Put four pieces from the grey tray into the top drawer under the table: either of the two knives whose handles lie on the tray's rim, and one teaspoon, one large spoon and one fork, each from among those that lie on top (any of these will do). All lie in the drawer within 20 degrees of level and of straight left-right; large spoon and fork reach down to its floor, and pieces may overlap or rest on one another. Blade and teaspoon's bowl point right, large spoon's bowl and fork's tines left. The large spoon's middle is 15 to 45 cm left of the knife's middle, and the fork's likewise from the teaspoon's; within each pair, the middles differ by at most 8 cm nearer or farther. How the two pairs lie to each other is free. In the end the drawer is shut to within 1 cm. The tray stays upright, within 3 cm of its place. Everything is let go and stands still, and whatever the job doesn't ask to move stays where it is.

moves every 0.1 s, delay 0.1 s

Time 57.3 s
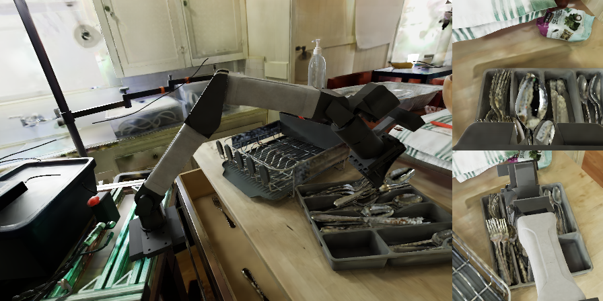C526 R582591362567575499499499400008

R500485502
R501493501
hold
R501505501
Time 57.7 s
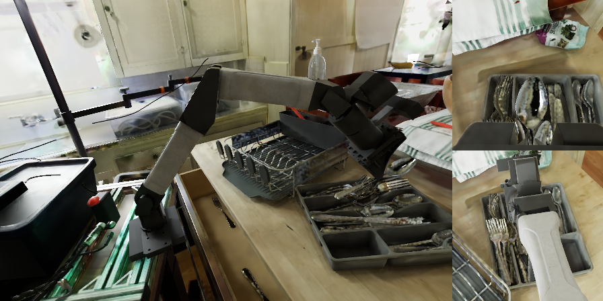C526 R582585362569572499499499400008

R501505501
R501505500
R501505500
R501504500
R501504500
R501504500
R501504500
R501504500
R489502502499496503493
R478500503499491506493
R453491504498483511493
R431478505498477513493
R415457506499472512493
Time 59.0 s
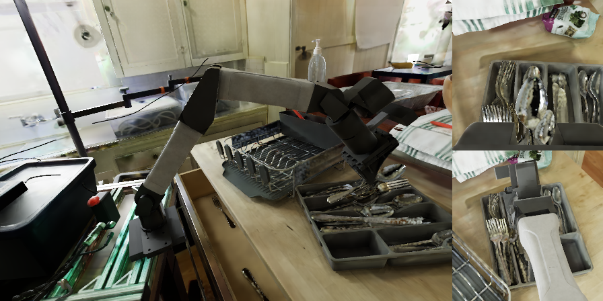C526 R575589363562579503507498400008

R409442505499469509493
R409444511499466506493
R406456518499463506493
R403474530498460506493
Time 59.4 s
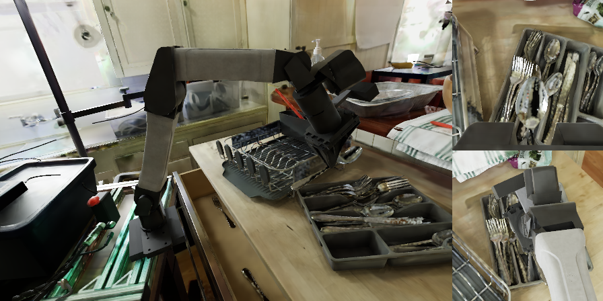C526 R546570364551584518538497407008

R402485537498459506493
R402491545499458505493
R404490549499457504493
R407491549499458502493
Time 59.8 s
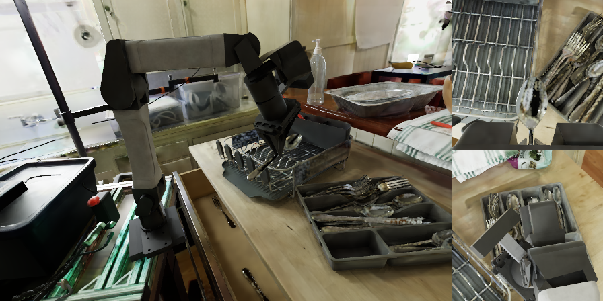C526 R520567374538587531566498425008

R410492547499459502493
R417499549499461499493
R424506552500462497493
R432518557501462494493
